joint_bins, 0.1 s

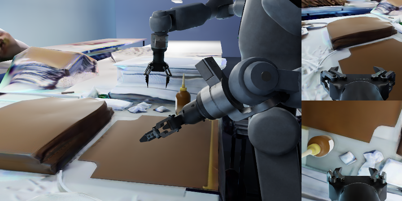R joints 32 35 -71 102 -7 -30 -80, 470 -281 118, 10 -16 -98, 95 32 4, 81. L joints 108 -79 -73 -137 -15 35 44, 310 318 125, 79 -24 -56, -29 -96 0, 103. Camera 101 989 398, 29 -92 -25, -95 -30 -1

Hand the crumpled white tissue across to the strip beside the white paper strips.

124 136 130 113 134 123 130 196 128 128 128 128 128 128 128 255
